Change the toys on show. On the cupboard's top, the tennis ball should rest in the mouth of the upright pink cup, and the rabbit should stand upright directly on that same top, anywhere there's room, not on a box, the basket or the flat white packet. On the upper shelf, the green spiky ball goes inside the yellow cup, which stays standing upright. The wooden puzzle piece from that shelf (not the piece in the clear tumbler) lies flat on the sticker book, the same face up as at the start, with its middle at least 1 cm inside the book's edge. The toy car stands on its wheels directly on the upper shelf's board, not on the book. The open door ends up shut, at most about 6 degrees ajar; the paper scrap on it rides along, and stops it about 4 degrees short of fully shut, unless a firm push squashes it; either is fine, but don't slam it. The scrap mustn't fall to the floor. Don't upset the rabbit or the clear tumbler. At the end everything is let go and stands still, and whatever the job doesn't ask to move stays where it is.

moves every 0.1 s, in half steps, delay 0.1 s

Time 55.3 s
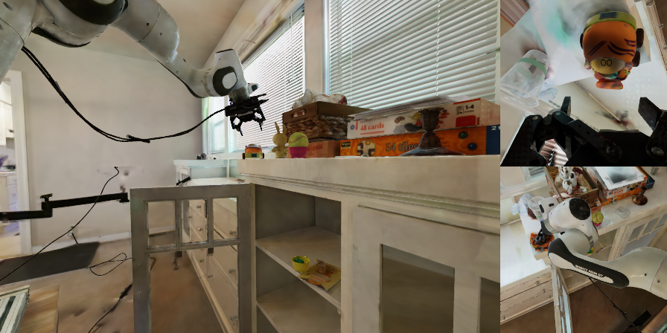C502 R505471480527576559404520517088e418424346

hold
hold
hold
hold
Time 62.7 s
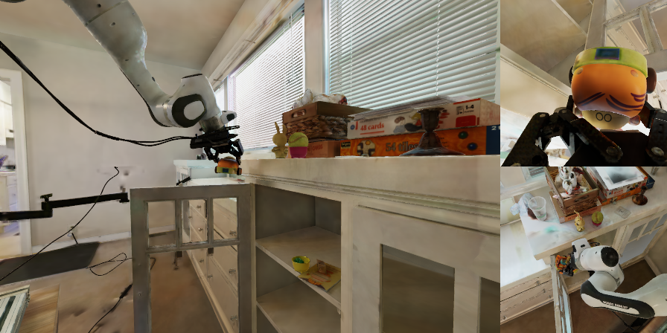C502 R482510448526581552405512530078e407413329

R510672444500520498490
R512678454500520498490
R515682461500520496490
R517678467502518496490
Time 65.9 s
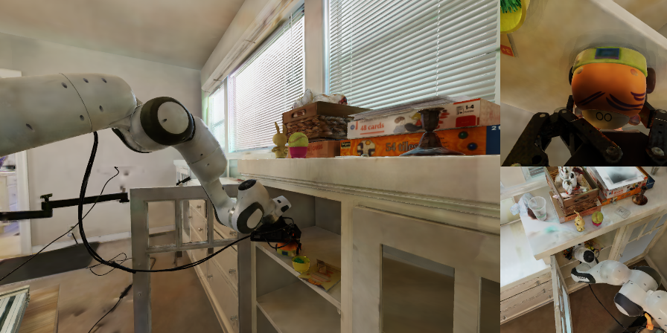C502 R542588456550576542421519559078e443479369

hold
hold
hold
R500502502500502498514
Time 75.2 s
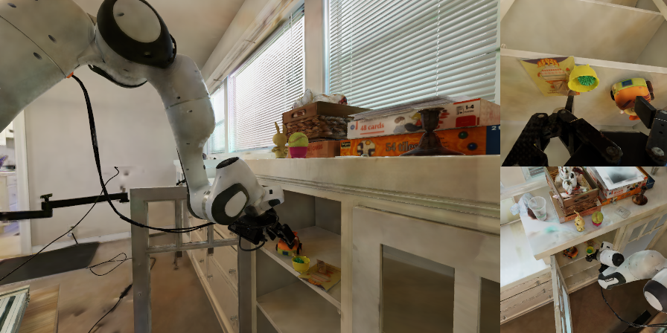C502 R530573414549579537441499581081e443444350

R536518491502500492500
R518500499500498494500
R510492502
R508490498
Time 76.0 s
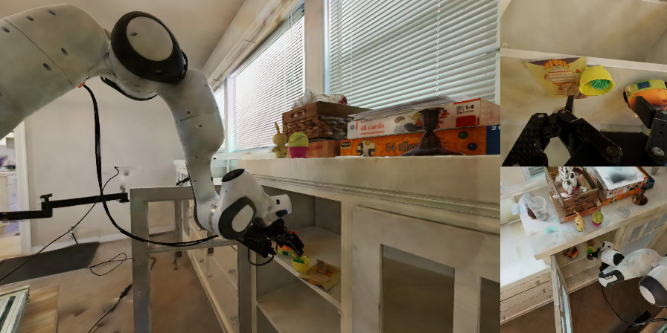C502 R535577413552577538442499582081e448450350

R500498494
R498498496
R498498496
R498498496
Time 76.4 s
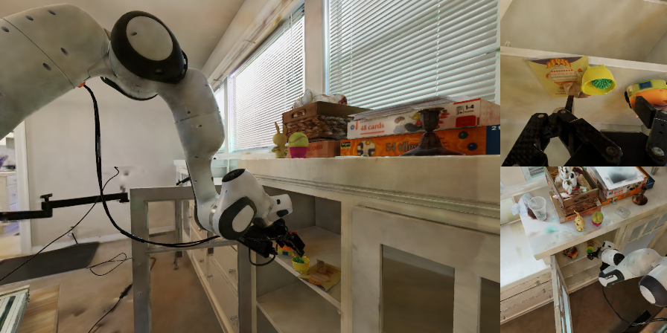C502 R536577412552577537442500581081e448450350

R498498498
R496498498
R496498498
R496498498
R496498498
R496498498
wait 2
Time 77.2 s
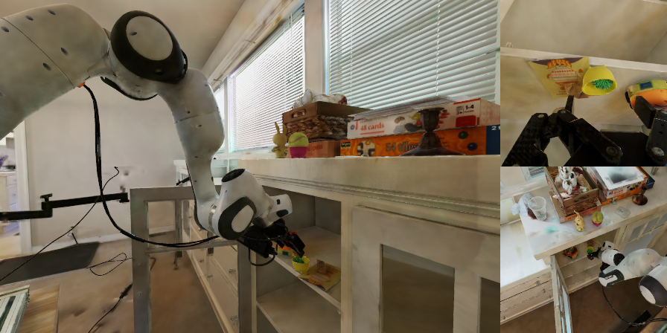C502 R536577412552577537442500581081e448450350

hold
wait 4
R516524511
R531546521
R543566529
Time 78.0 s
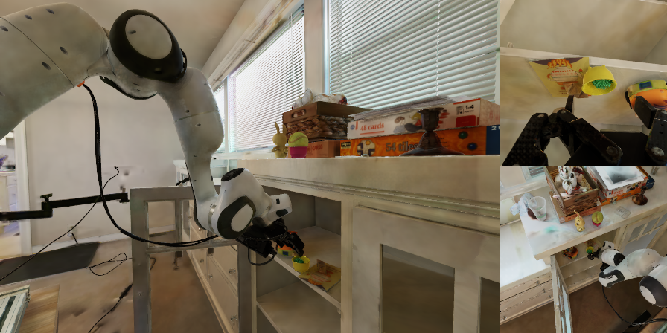C502 R536577412552577537442500581081e448450350

R555580536
R555580536
R555574534
R545556526
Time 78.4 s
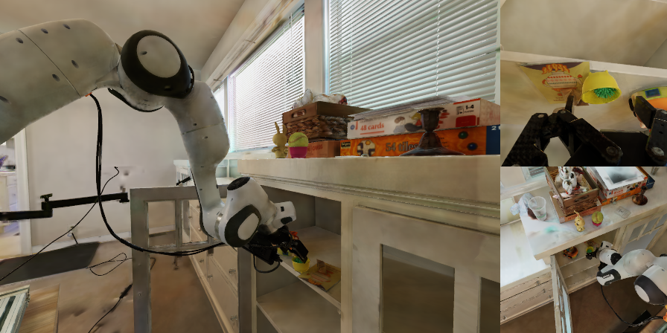C502 R539584415552577537442501581081e450457353

R535538519
R526526513
R520520509
R516518507
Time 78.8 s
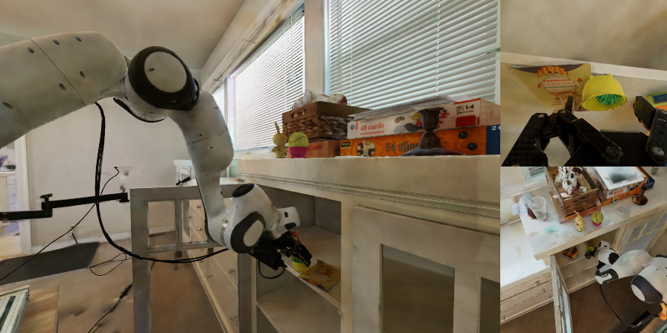C502 R542588417553576537442501581081e452462354

R516520507
R514518508
R508514506
R504508506502500502460
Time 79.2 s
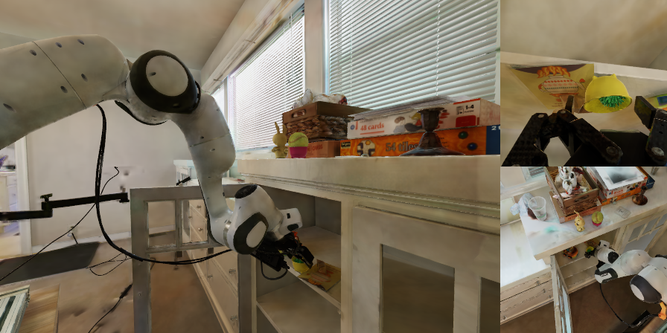C502 R544589417553577536442501581081e453464354

R500504506502500502460
R498498504502500502460
R498496502500500500460
R496498500500498500460
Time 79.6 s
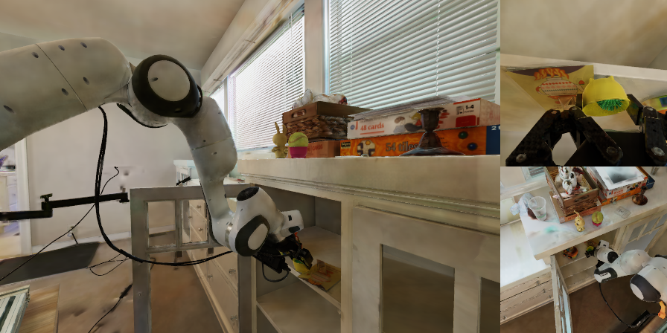C502 R545591418552577537442500582060e454466354

R496498498500498500460
R496498498500498500460
R496498498500500500460
R496498498
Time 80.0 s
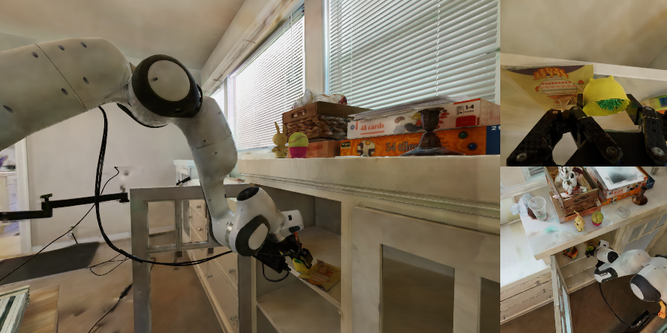C502 R545590418552577537442500581059e454466353

R496498498
R496498498
R496498498
R496498498
R496498498
R496498498
R496498498
R496498498
R496498498
R496498498
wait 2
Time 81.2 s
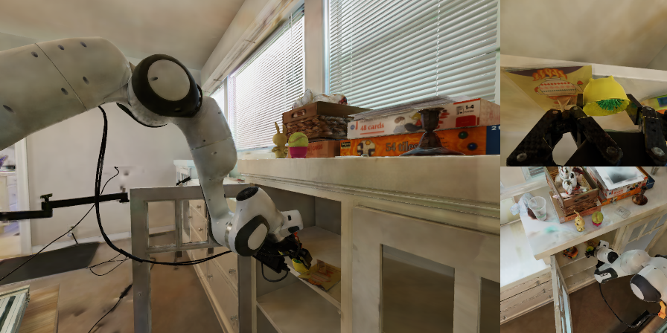C502 R544590418552577537442500581059e454466353

hold
R504498498
R504498498
R504498500
hold
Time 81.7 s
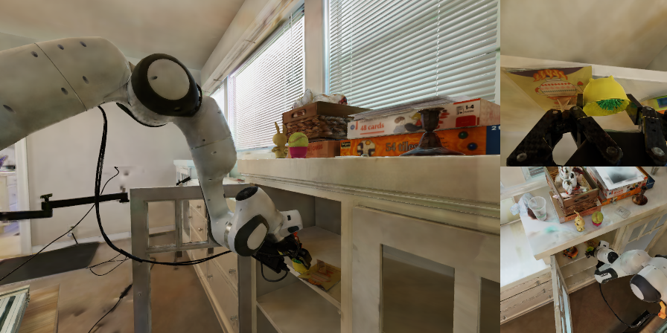C502 R544590417552577537442500581059e453465354

hold
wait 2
R502490502
R502484502
R508482498
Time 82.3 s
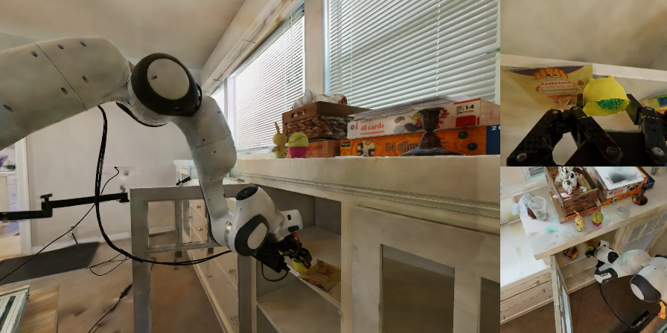C502 R544590418552577537442500581059e453465353

R512484494
R516494487
R519502485
R519510485
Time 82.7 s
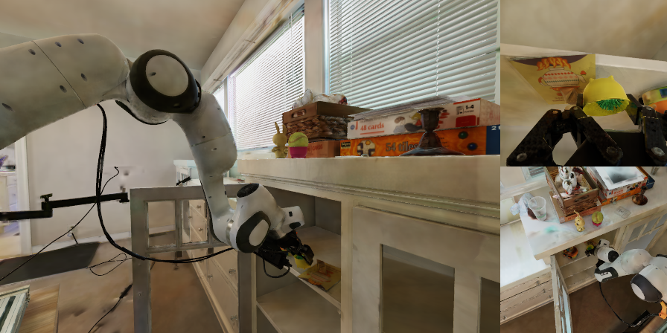C502 R546587417553576538442500582059e453464353

R518514489
R514518496
R510522504
R508520508
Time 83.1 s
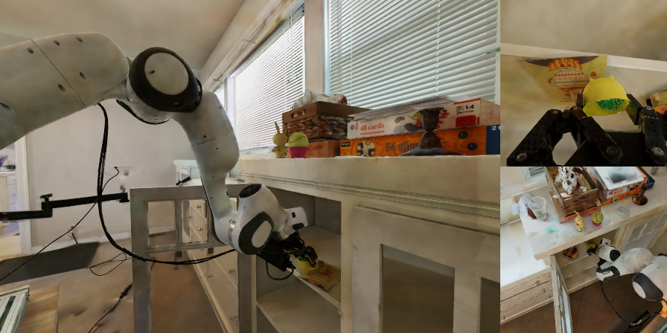C502 R548587415554576537443501582059e454464352

R508520510
R508518510
R508518510
R508518510
R508518510
R508516508500498502516
R508512504500498502516
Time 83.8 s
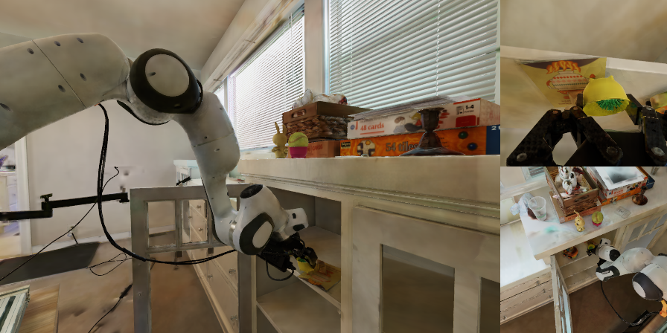C502 R548589415552577537442500582058e455465351

R506506502500498500516
R504502502500500500510
hold
hold
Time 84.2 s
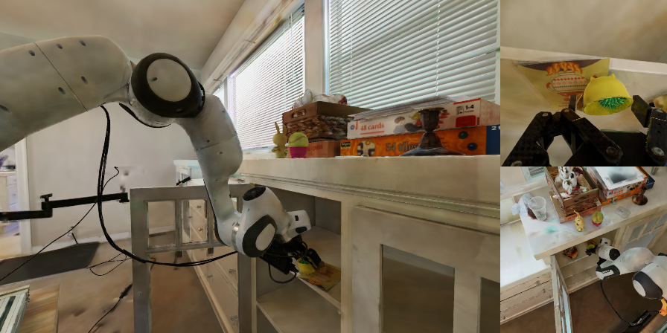C502 R549590415552577537442500582074e456467350

R496498500
hold
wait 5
R498498496
R498498496
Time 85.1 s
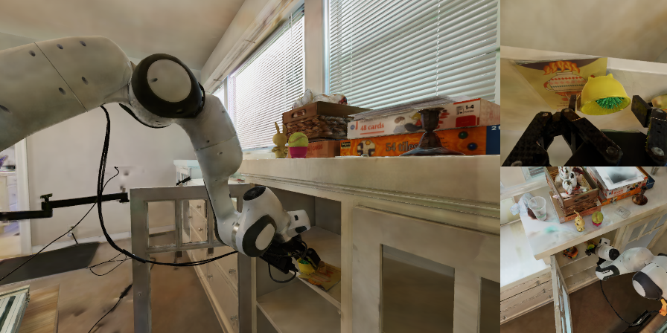C502 R549590416552577537442500581074e456467351

R498498496
R498498496
R498498496
R498498496
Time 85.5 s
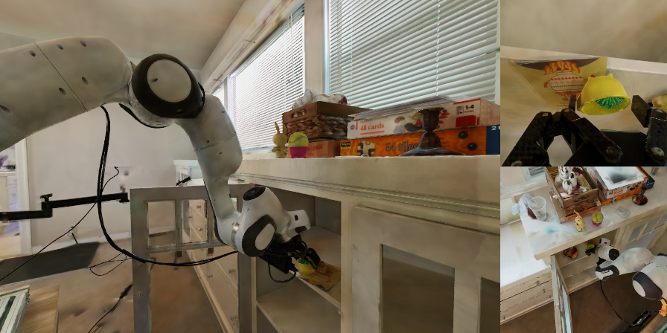C502 R549590416552577537442500582074e456467351

R498498496
hold
hold
hold
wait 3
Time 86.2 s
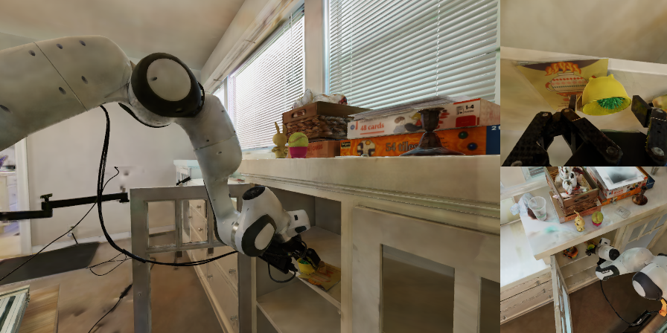C502 R549590416552577537442500582074e456466351

hold
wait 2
R492486494
R480470487
R465448475
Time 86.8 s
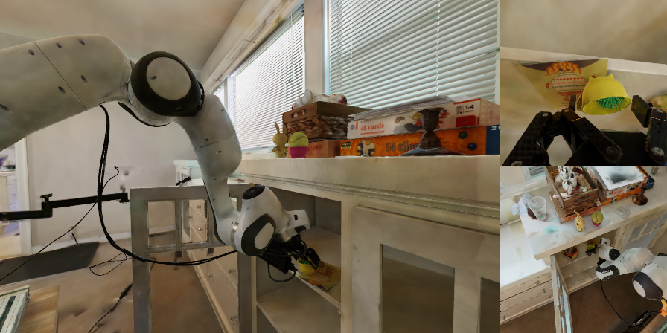C502 R548589415552577537442500582074e455465351

R455430468
R433416480502498500500
R416410495500496500500
R397402522500492504500
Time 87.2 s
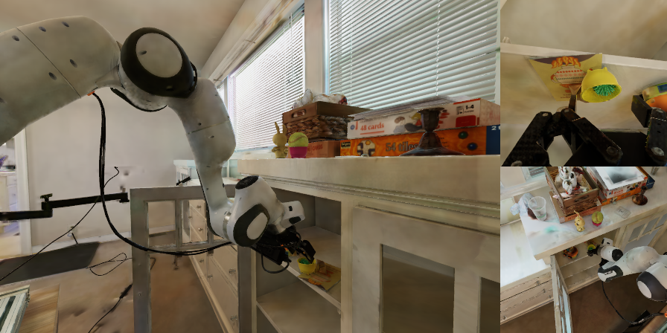C502 R543581413552577537442500581074e452456349

R385396544500490504500
R382388562498488508460
R382384572496486510460
R385374584494484512460
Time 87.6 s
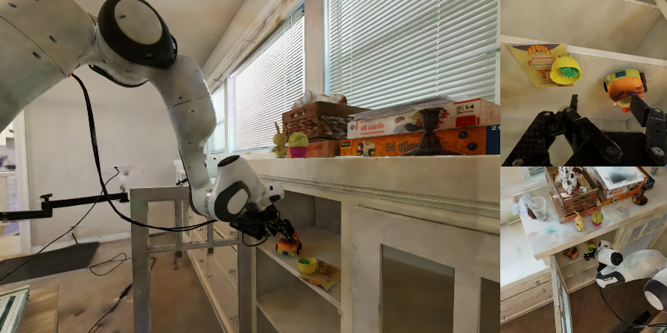C502 R527567421548578540437499577066e441441349

R389366590494484512460
R391362596494484512460
R393360598494482512460
R395364600492482512468
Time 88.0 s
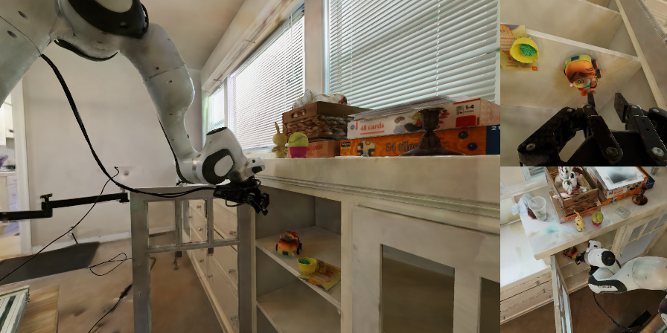C502 R509547437539582542429497570028e427428346

R397366602492484512477
R400372608492484512487
R400378612490484510500
R404394607488484510500
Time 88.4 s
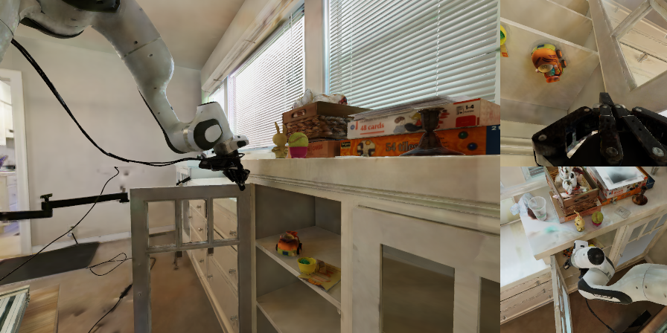C502 R491527451528586542422495562000e416420342

R406404605488486508500
R411424597486486508500
R415438591484486507500
R421462581480488507500
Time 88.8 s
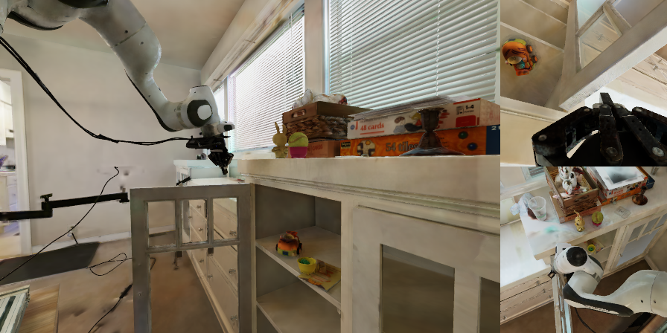C502 R472513465518591538416494554000e410418341

R427478577480490505500
R436504566478490505500
R444524560478492505500
R457546544476494505500
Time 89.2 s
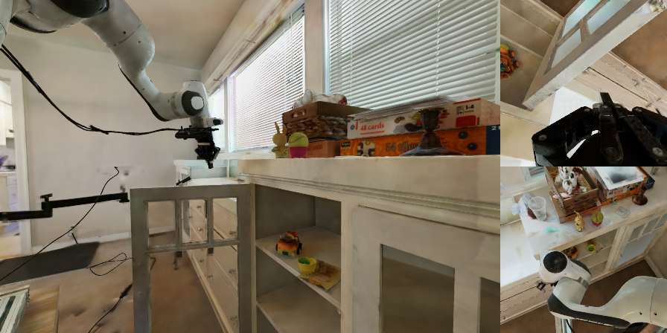C502 R456508471510595529412495547000e408419344

R467560533476496503500
R483574519478498503500
R492582510480498501500
R506588512488500498500
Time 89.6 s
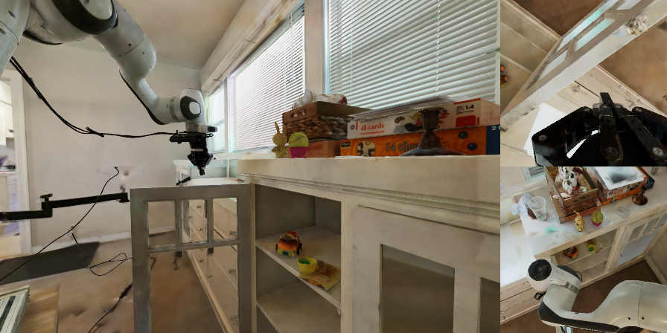C502 R447517471505598517410497543000e408423350

R515590519494502496500
R519578523
R521566527502504496500
R521542527504504496500
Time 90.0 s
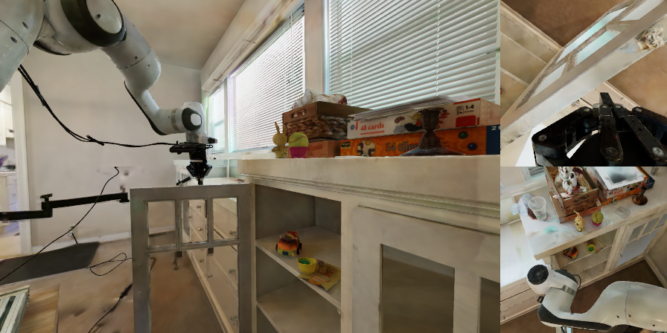C502 R446529470504599511409499542000e410426354

R521522525504504494500
R521510525506504494500
R521506525506504494500
R521506523506504494500
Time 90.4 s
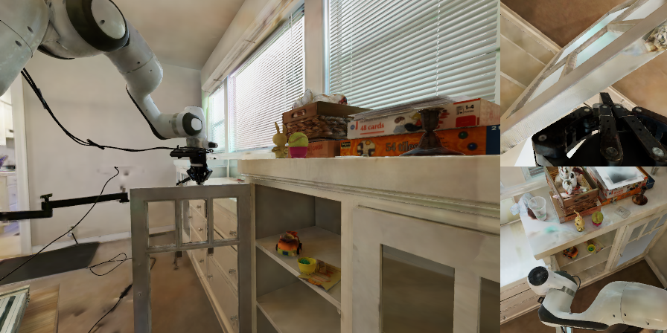C502 R446532470503599510409499542000e410427356

R521506523504504494500
R519506519504504496500
R513506518
R508504514
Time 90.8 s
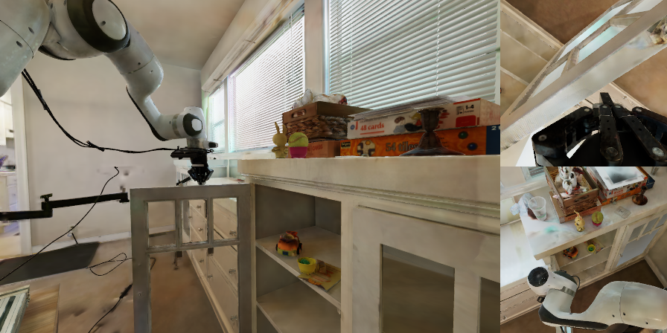C502 R447533472506599512410500543000e411428356

R504502510
R500500506
hold
hold
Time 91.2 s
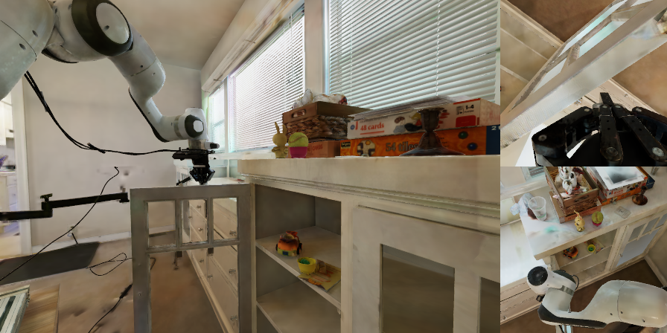C502 R448533473506599513410500544000e411429357

R498498498
R498498496
R500500496
R500500496
R500500496
R500500496
R498500496
R498500496
R498500496
R498500496
R498500496
R498500496
R498498496
hold
R503498480
R507498462
R512498446502502500500
R514494433
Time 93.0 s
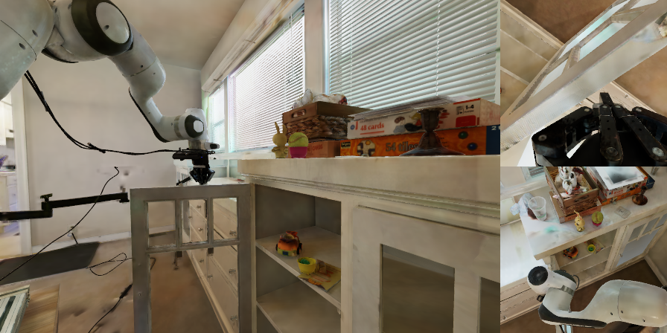C502 R449534472506599511410500545000e412428357

R521490417508504496500
R525490401512506496500
R536492379510512494500
R547494364510514494500
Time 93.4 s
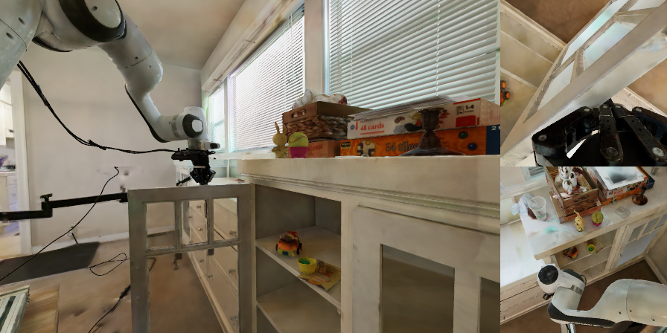C502 R451534464507599515412500547000e411424351

R559494362510518494500
R565494368512520494500
R570494379512520492500
R570494391512522492500
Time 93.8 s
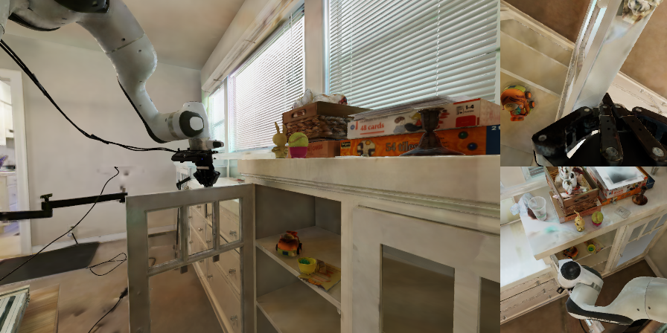C502 R461534448512598517416500554000e409418341

R577492407514522492500
R581490419514522492500
R586490433514522490500
R592490443514522490500
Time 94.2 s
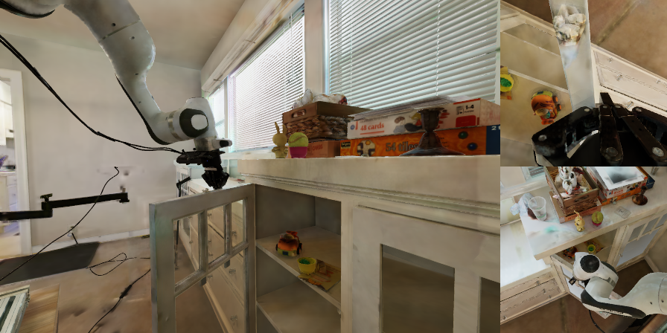C502 R473534435517596520422501563000e409415334

R592492453516520487500
R593492461516518487500
R587494471516516485500
R583496481516514485500
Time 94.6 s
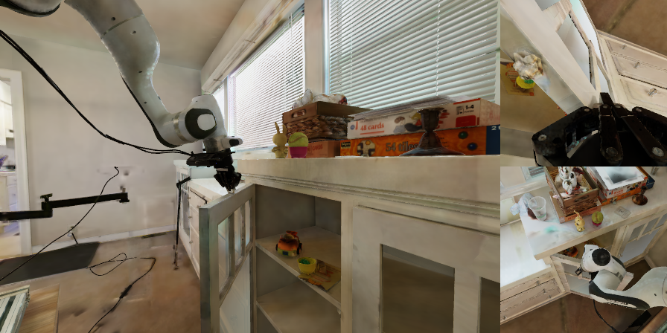C502 R487533428524594524429501570000e411415332

R576500491516512485500
R570504498516510485500
R564508502514508488500
R562508506512508488500
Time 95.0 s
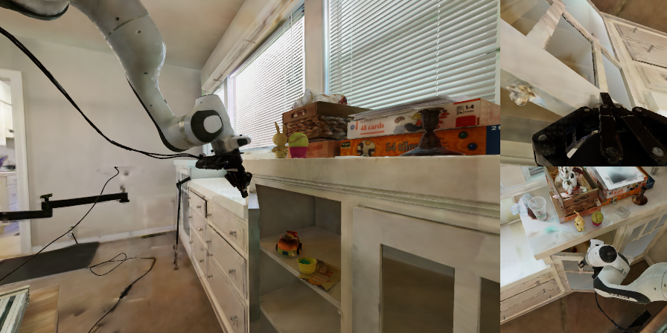C502 R497533426531591528433501574000e413416333

R558506508512506488500
R558502512512506488500
R557502514510506490500
R559500514510504490500
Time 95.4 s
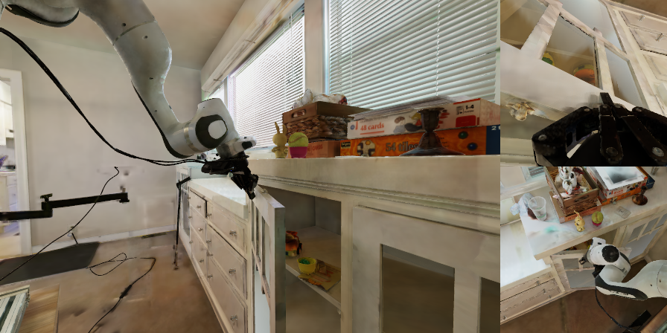C502 R503534425536588530435500576000e416417335

R559500516510504490500
R561500514510504488500
R559500516510504488500
R555500516508504490500
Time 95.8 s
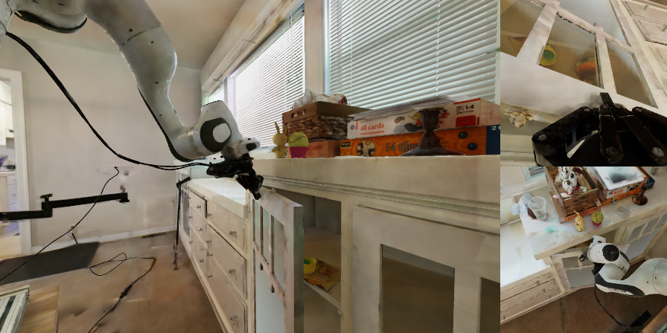C502 R509534427539586533436500577000e418419337

R551500516508504490500
R549498518508502490500
R547498518508502490500
R547498518506502492500
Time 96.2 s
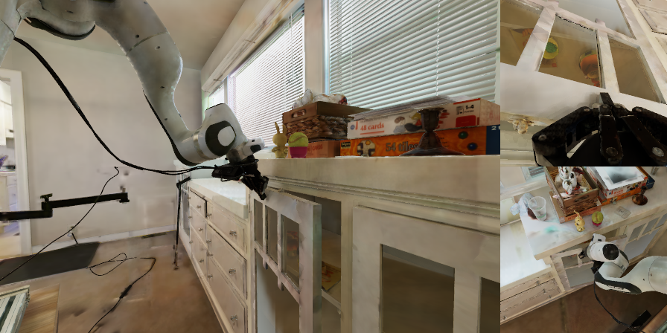C502 R513535428542584534437500578000e420421339

R539496515506502492500
R532496513506502494500
R526496509504502494500
R522496507504502496500
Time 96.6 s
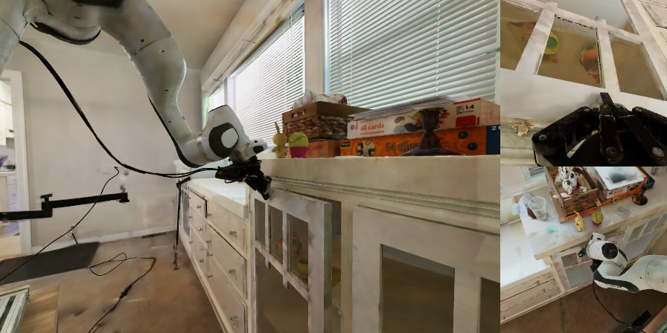C502 R516535429544583535438500578000e421422341

R520494505504500496500
R518494505504500496500
R518494505504500496500
R514496504
